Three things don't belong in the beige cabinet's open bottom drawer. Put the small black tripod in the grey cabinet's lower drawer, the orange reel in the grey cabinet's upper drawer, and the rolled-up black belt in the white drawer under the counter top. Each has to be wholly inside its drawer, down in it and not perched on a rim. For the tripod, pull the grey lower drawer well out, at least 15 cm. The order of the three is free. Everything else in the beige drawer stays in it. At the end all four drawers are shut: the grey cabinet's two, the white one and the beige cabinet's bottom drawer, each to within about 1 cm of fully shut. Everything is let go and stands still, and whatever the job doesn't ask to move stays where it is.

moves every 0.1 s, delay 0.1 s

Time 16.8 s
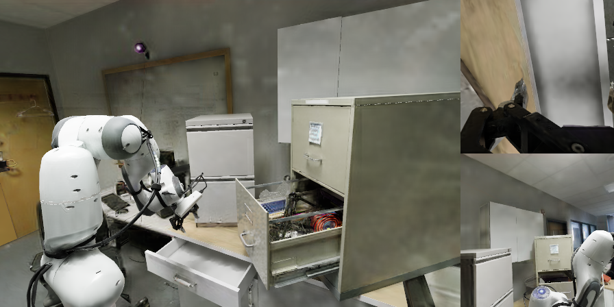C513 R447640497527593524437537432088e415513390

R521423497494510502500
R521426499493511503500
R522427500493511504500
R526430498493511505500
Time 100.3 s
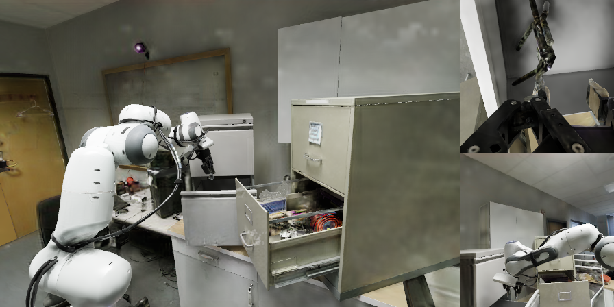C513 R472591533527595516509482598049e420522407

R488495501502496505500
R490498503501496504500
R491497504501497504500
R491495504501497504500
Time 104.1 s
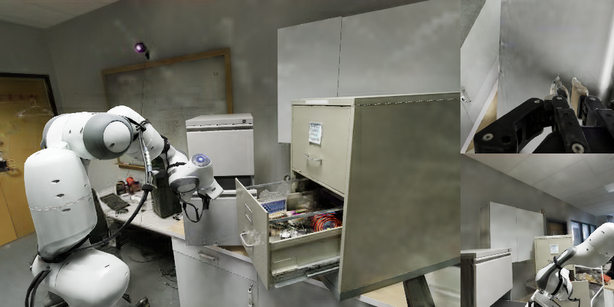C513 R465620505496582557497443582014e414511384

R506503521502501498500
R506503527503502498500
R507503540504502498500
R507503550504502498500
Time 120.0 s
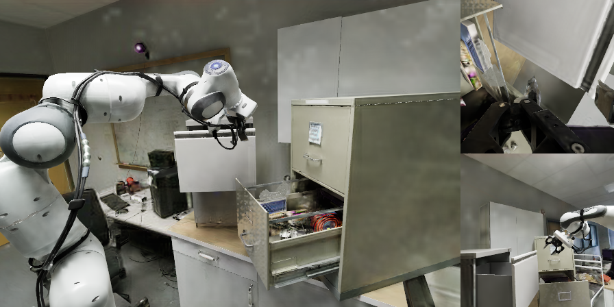C513 R512530481525566571488429570066e402508365

R498502500
hold
hold
hold
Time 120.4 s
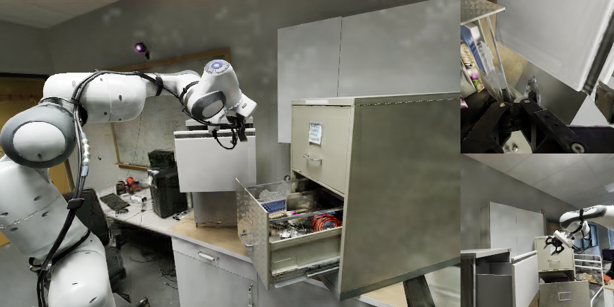C513 R512530481524567570488430570066e402508366

hold
R507503500499500500500e505500502
R525515497497501500500e517500507
R551534493494503499500e534501515
R580559488489505498500e553503525
R602583486484506496500e568509537
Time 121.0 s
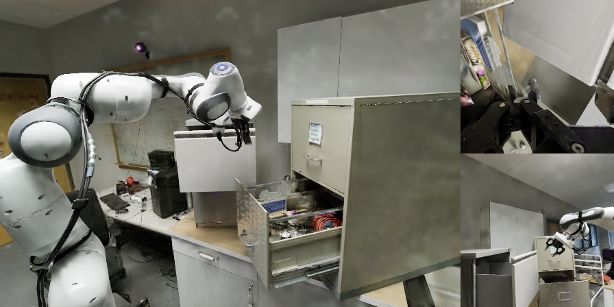C513 R519535479525570567489433573066e407509368

R580565496487504496500e556509532
R585577497483503494500e560516541
R589587492478503491500e560523548
R597601483472502487500e561532558
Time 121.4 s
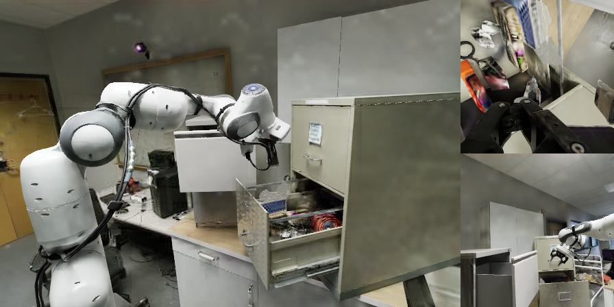C513 R545560472529580553493447584066e423511377

R573575490478501489500e545527547
R569574491476499487500e540533552
R563565490474497485500e534536552
R561560486472495483500e528538552
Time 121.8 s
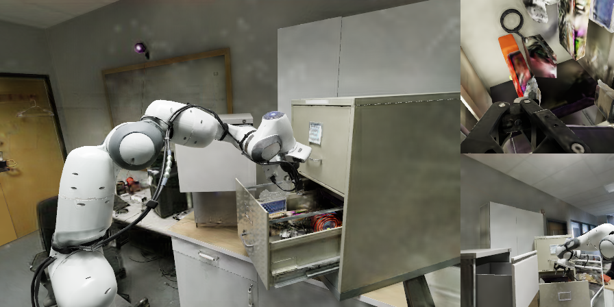C513 R567588465536588531491470595066e438520390

R553549489474494484500e523537548
R539531497480494487500e515529537
R524511503488496490500e507518524
R513496506494497493500
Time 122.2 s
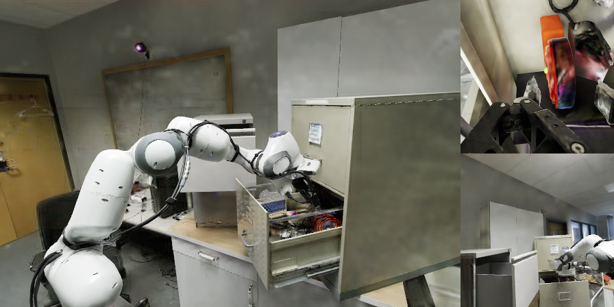C513 R581607460545589510485497599066e446529402

R507489505497498495500
R504488504499498496500
R502490503499498496500
R500493503499498497500
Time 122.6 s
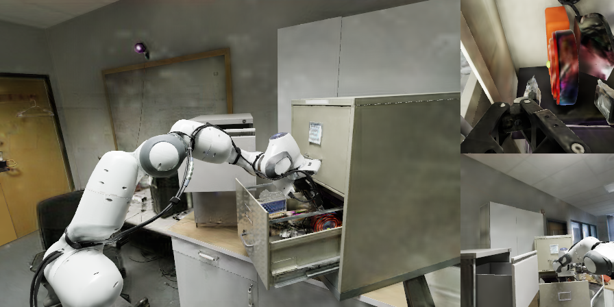C513 R583606460547588509484499599066e447531404

R499494504499499497500
R499496503
R499498501
hold
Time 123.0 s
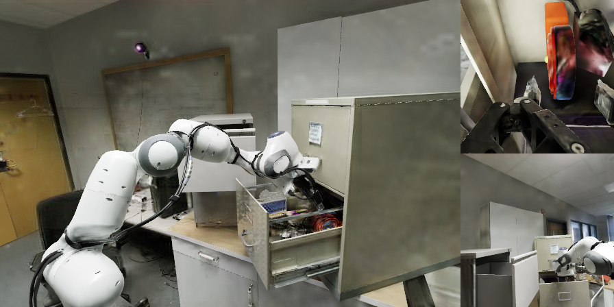C513 R583604461549587508483500598066e446531404

R500502498
R499503498
R498502499
R498501499
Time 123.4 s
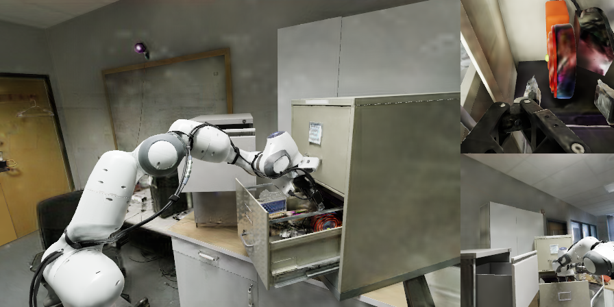C513 R583604461550586508483501598066e446531404

R499500500
hold
hold
hold
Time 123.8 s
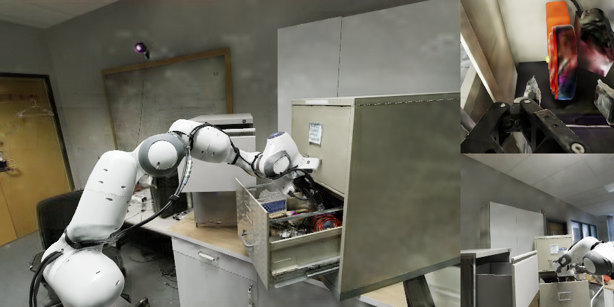C513 R583604461550586508483500599066e446531404

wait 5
R502506501
R505513502
R510525503500500499500
R515534504
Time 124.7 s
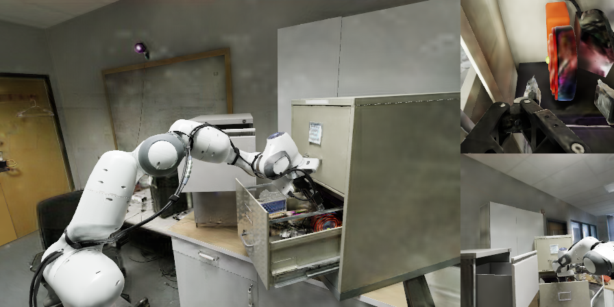C513 R583606461550586508483501599066e446531405

R514531504
R516531504501500498500
R517527505
R516522505
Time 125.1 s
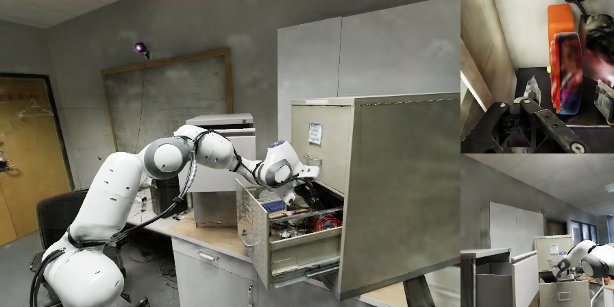C513 R585613461551586507483502599066e448534407

R515520505503500499500
R516518506503500499500
R515516506503500499500
R514513506
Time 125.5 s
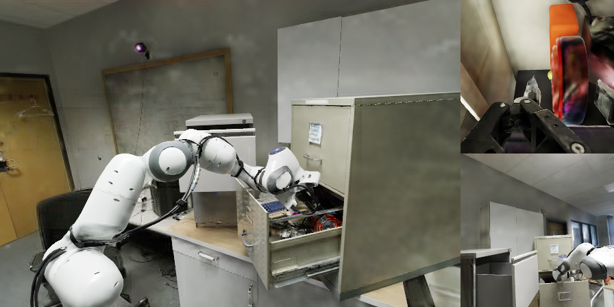C513 R587618461552585507483502598066e450537408

R514512506
R514512506503500500500
R514512506503500499500
R514513506503500499500
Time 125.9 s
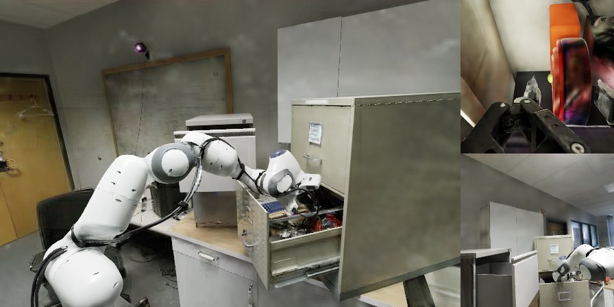C513 R589621462553584507483502598066e451538409

R513512506
R512510506
R511508505
R510508505
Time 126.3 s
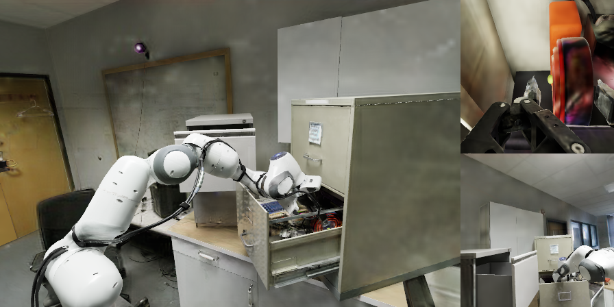C513 R590622462554584508483502599066e452539409

R509508505
R509507504
R508506503
R507504502
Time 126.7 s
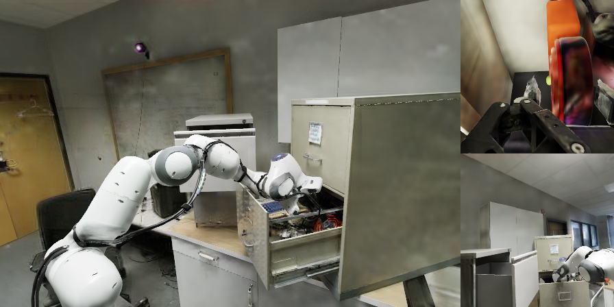C513 R591624463554584509484500599066e453541410

R504501502
R501498501
R499497501
R498498500
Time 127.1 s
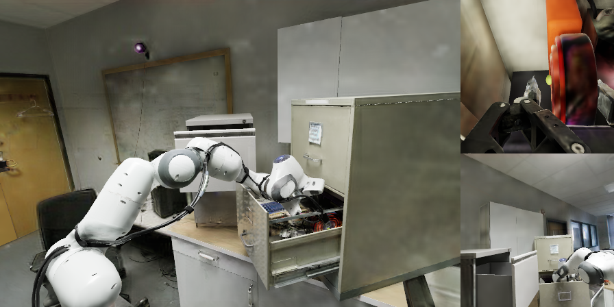C513 R593624463554584509483500599066e454542410

R497499499
R497500499
R497500499
R497500499
R497500499
R497500499
R497500498
R497500498
R497500498
R497500498
R497500499
R497499499
R498499499
R498499499
R498499500
hold
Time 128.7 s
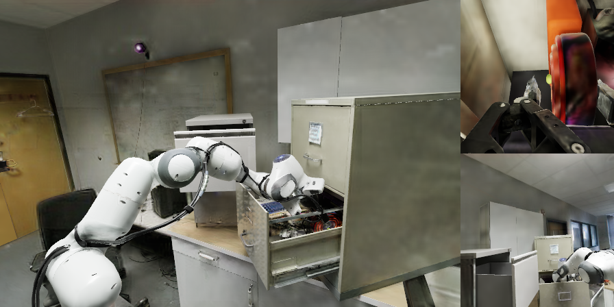C513 R592624463554584509483500599066e454542410

hold
hold
hold
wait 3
R501500499500500500460
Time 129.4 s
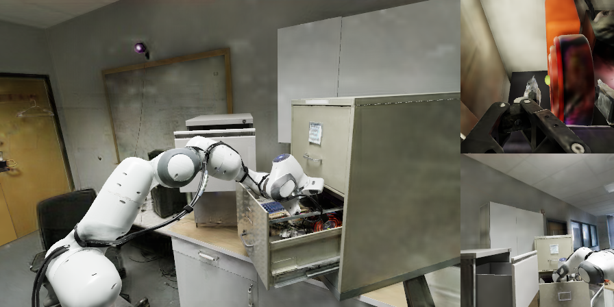C513 R592624463553584510483500599066e454542410

R501500499500500500460
R501500499500500500460
R501500499500500500460
R501500499500501500460
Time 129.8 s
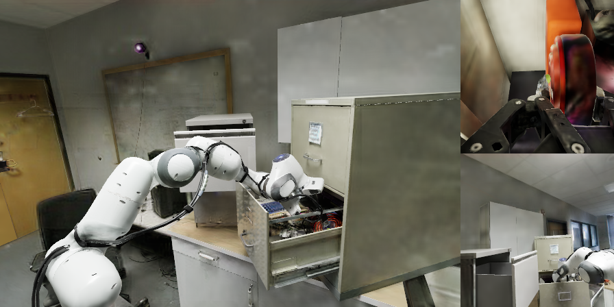C513 R592624463553584510483500598042e454542410

R501501499500501500460
R501501499500501500460
R501501499500501500460
hold
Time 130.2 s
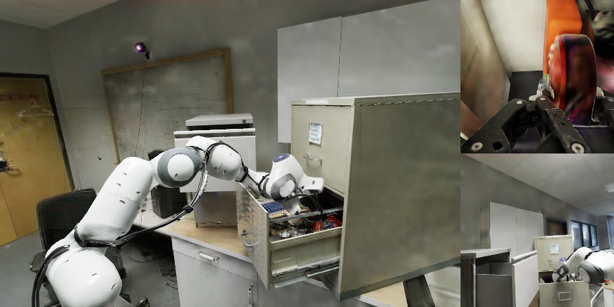C513 R592624463553584510483500598041e454542410

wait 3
R501492499
R501483499
R501473500
R502462501
R503452503
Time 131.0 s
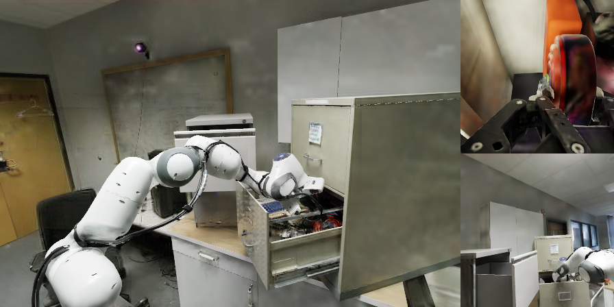C513 R591623462552585508484500599041e454541409

R504443505501499497490
R494438503500499498490
R484436501500498500490
R470435496
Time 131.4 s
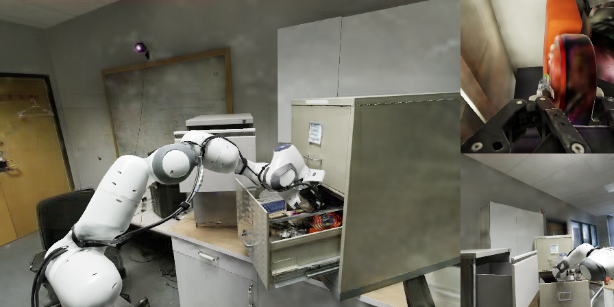C513 R589613462549587508485500599041e450536407

R459435492499498500490
R448436487
R439437484
R438434485501499497490
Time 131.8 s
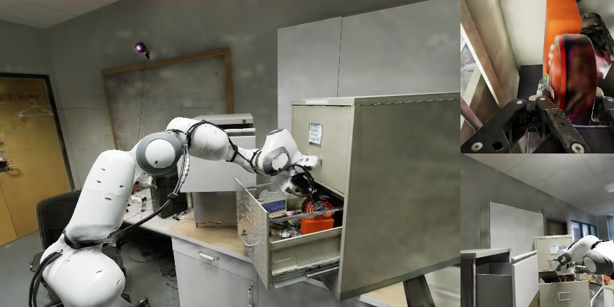C513 R579601460547588506484502599041e443528403

R453448489502499497490
R456445490503498497490
R463437493503498496490
R467425496502499495490
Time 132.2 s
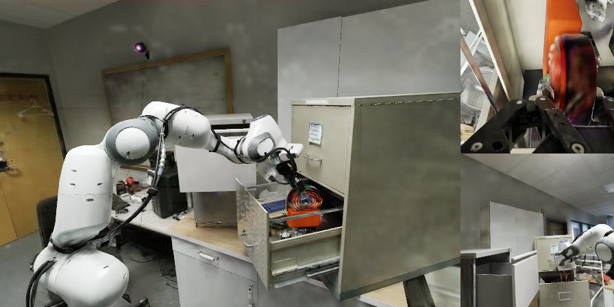C513 R563587456547588506484502599041e431517391

R473412501503499494490
R483428503503499494490
R489424505503499494490
R493420507502499493490
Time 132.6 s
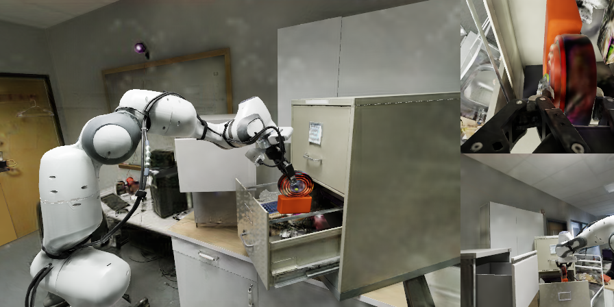C513 R555572455547588508484500599041e426513383

R494410510501500492490
R498424510501500492490
R497422511501500492490
R497421510501500492490
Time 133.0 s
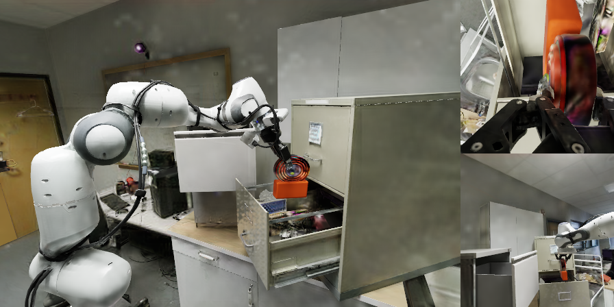C513 R551556456547588509483499599041e424512380

R498424510500500492490
R499428510500500492490
R502444508500499492490
R505459508500499492490
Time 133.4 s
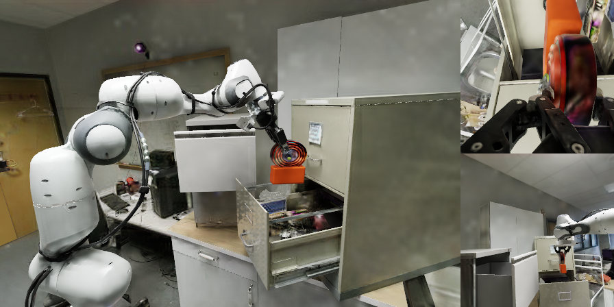C513 R548542457548587509484499599041e423512380

R507470507500499493490
R508475507499499493490
R508475507499499493490
R508474507500499493490
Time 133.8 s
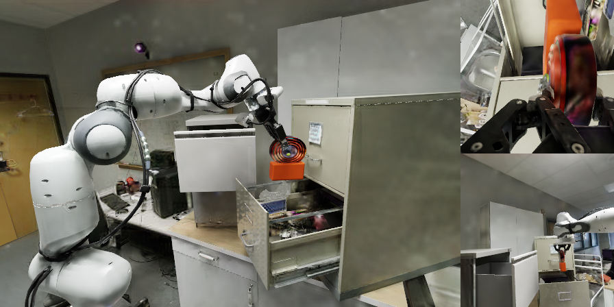C513 R548539457549587509484499599041e423512380

R508476507500499494490
R506482506500499495490
R505490504500500497490
R504498502
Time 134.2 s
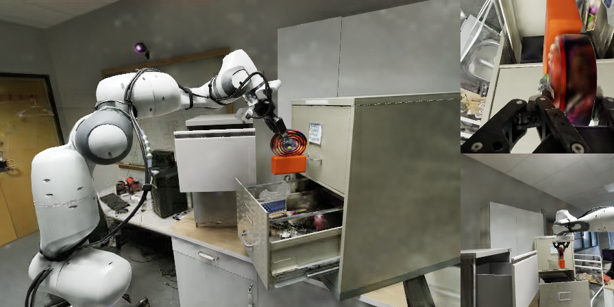C513 R549533458553584510483499599041e424512381

R503501500
R502502499
R502501498
R502500497
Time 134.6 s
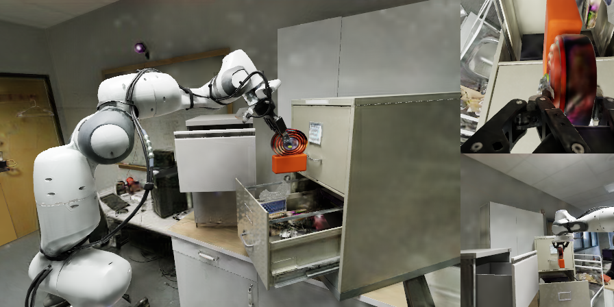C513 R550533459553584509483500599041e424512382

R501500498
hold
hold
hold
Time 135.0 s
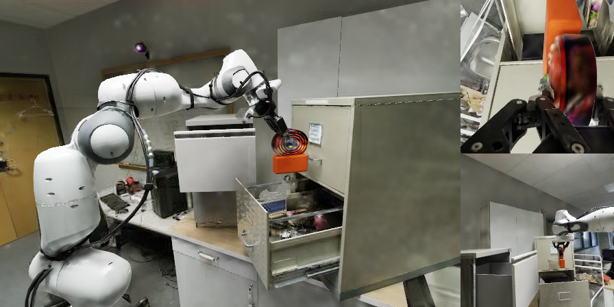C513 R550533459554584509484500599041e424512382

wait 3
R496491504502500499490
R494482507505501499490
R488463515509502497490
R481447522514503497490
R475434529517503496490
R472429532519504497490
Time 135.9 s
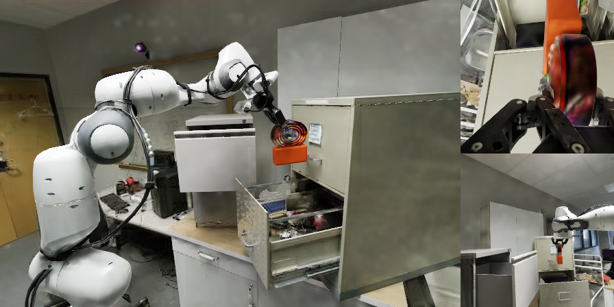C513 R549523462558580514485494599041e424512382

R467431534519504498490
R463436536519504499490
R455447540518505501490
R448455544517505503490
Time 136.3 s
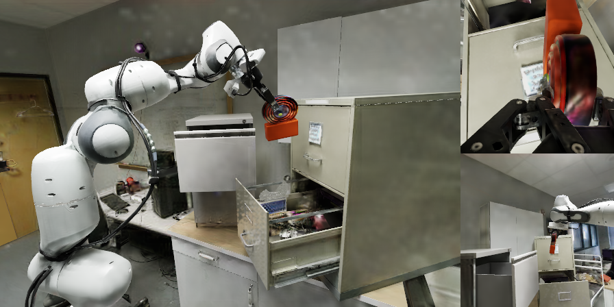C513 R541501471563573526487476596041e422512382

R447471541513504504490
R449482536510503505490
R454490531507504504490
R467495519505504504490
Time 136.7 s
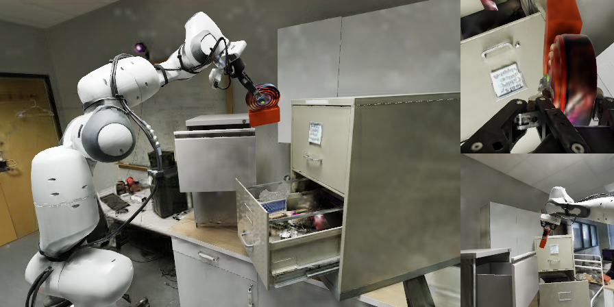C513 R527491484563569535489463592041e420512384

R467498517504504504490
R465500517504503504490
R459500520504503504490
R464501517503503504490
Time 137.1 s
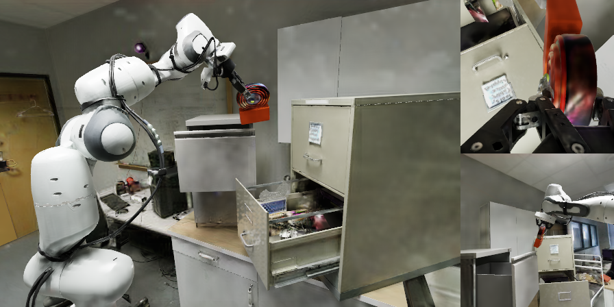C513 R518490491562569537492458590041e419512385

R462502517503503504490
R461502518503503504490
R458502520504503504490
R464501516503502503490
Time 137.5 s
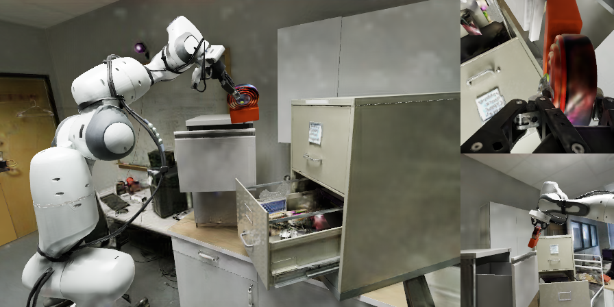C513 R507490498560569539494455589041e417512385

R463501516503503504490
R462502516503503504490
R458501519504503504490
R466501516503503503490
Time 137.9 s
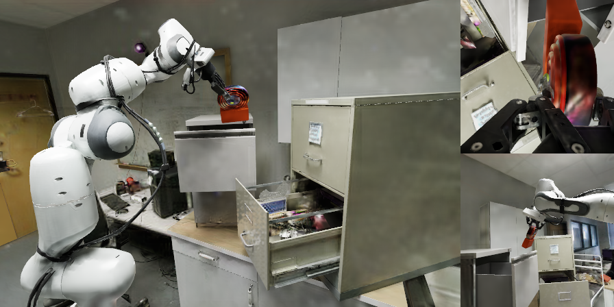C513 R497490504559570541496451587041e415512386

R465501517503503503490
R464501518503503503490
R460501522503504504490
R467501518503504503490
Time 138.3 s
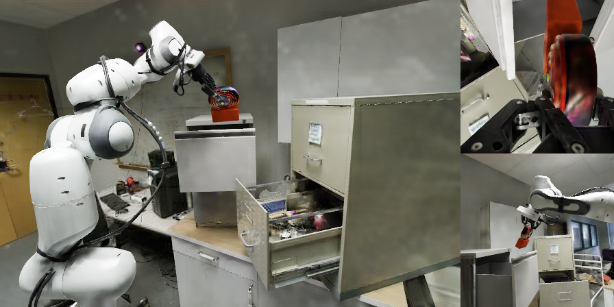C513 R487490510557569544498448585041e414512387

R468505522501504502490
R469509524500504502490
R466513528500504502490
R473511523500504502490
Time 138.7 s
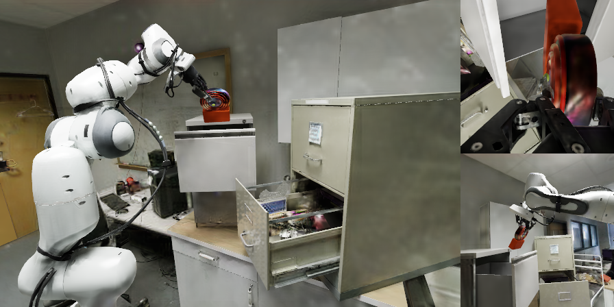C513 R475492517555570545501446584041e412513391

R478518523497504501490
R483525522494504501490
R484532524493504500490
R487526520494503500490
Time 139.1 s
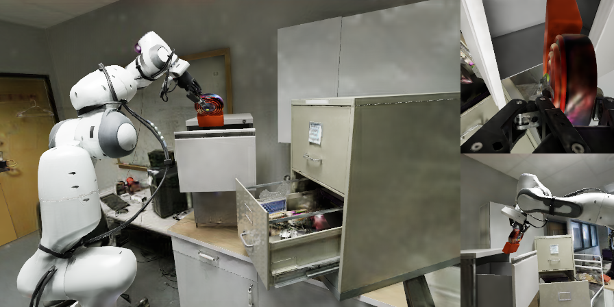C513 R470498522554573542503448586041e411514395

R490530520493503499490
R492533517491503499490
R493538517489503499490
R494530514491503499490
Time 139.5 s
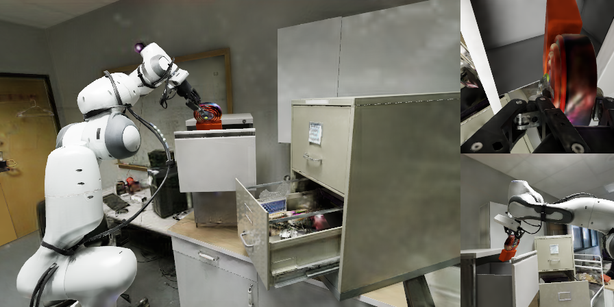C513 R467508528555576536504455589041e410517402

R495533513490502498490
R496535512489502498490
R497540510487502497490
R497532508489501497490
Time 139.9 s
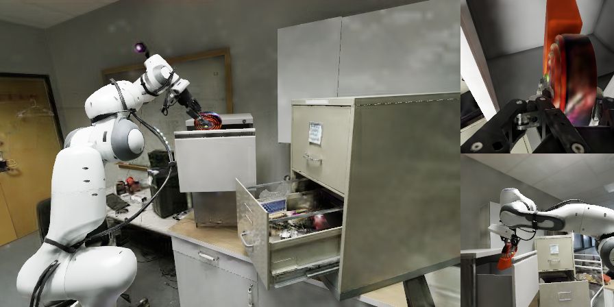C513 R466519533555579528505463593041e410521408

R498534507488501497490
R499536504487501497490
R500540503485501497490
R500530502488501497490
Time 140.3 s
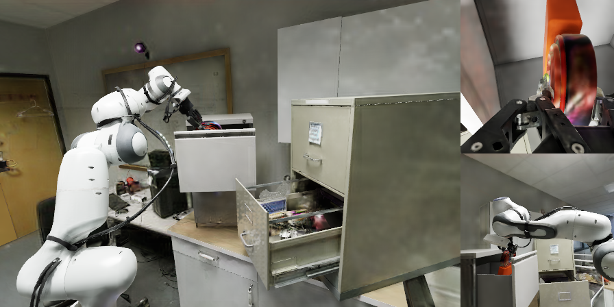C513 R466531535556581519505473596041e410525414

R502532501488501497490
R503534498489500497490
R504532496489500497490
R506537493489500497490
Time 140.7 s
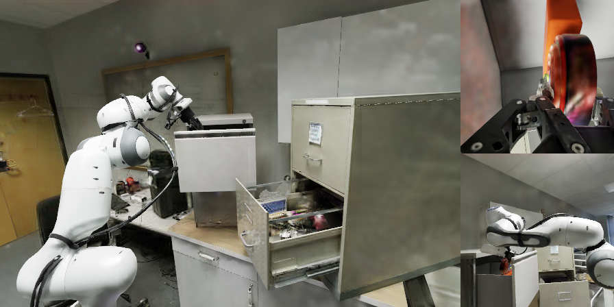C513 R466542537557582512505482598041e409528418

R508541491489501498490
R507535490491500498490
R507533491492500498490
R507529491493500497490
